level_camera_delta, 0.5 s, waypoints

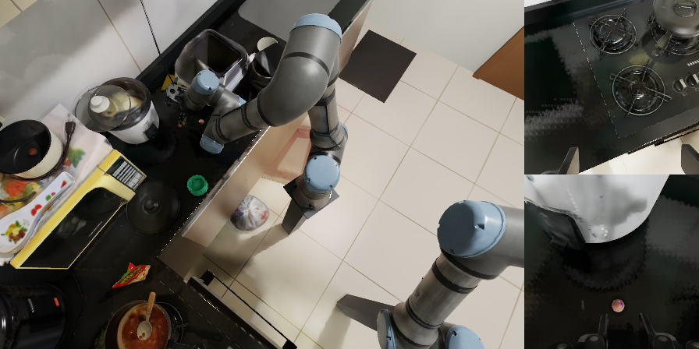R -328 1001 599, -49 87 9, 18 0 98, 30. L 262 669 -449, -41 89 -22, -56 -5 83, 88. Camera 1072, 0 94 33, 100 0 0

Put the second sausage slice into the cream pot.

R470554502501501499501
